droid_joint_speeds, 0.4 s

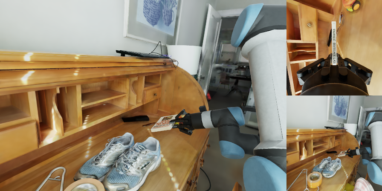R joints -247 -50 137 -218 -35 42, 489 -296 103, 90 -4 -43, -44 -8 -90, 15. Camera 259 383 430, 51 -82 -26, -83 -55 7

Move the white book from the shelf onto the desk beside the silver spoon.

[0.00, 0.03, -0.01, -0.02, 0.00, 0.00, 1.00]
